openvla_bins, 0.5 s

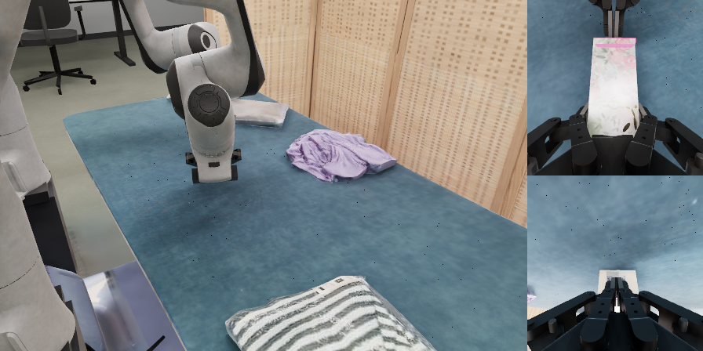R -118 -23 1002, -9 29 95, -99 8 -11, 1. L -137 -70 1117, 7 100 -5, -99 7 -13, 53. Camera 517, 0 -87 -49

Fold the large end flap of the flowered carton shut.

126 124 137 128 128 128 0 128 128 128 128 128 128 42
